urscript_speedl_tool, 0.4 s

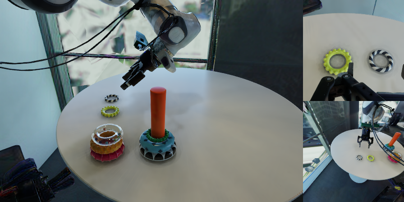R -111 327 746, -76 65 -1, -4 -3 100, 78. Camera 414, 0 48 88, 100 0 0

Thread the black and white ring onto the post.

speedl(in_tool([-0.015, 0.025, 0.050, -0.21, 0.01, 0.19]), a=5)
rq_move(30)
